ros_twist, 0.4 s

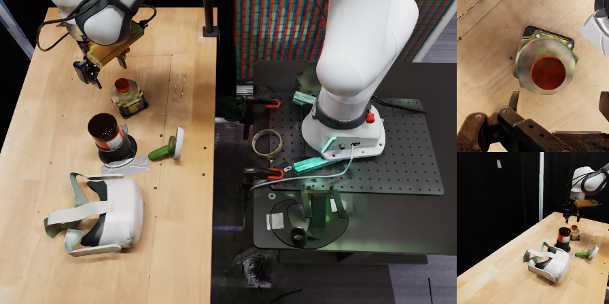R 593 -77 116, -2 2 -100, 58 82 1, 85. Camera 232 507 860, 4 -45 -89, -100 -7 0

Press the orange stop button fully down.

twist: {linear: {x: -0.002, y: 0.001, z: -0.002}, angular: {x: 0.00, y: 0.01, z: 0.00}}
gripper: {position: 0.026}
